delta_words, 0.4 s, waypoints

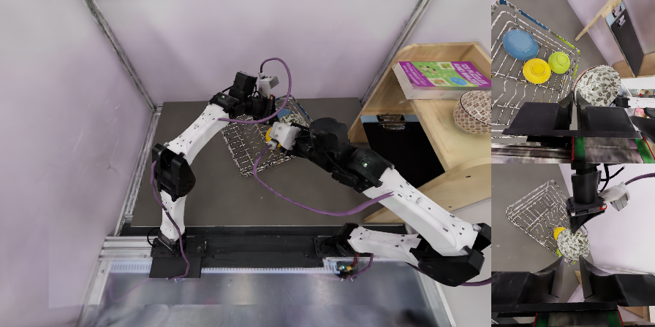R 130 525 393, -46 44 77, 38 -69 62, 32. L 97 596 511, 82 51 27, 54 -52 -66, 5. Camera 854, -3 87 49, 100 4 0

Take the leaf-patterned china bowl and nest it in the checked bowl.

R left 8 down 10 away 2 ccw 1 tipright 1 open 1 L right 13 up 33 away 8 tipaway 4 tipright 5 close 5
